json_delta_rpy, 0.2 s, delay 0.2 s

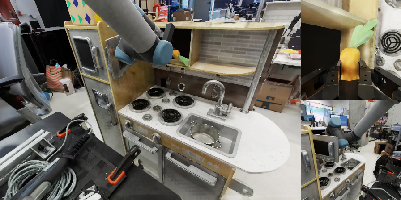R 830 58 362, 76 -14 -64, -65 -11 -75, 28. Camera 195 -331 571, 63 55 -54, 63 -78 -5

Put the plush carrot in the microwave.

{"arm": {"position": {"x": 1.0, "y": 0.2, "z": -0.4}, "grip": 0.00}}
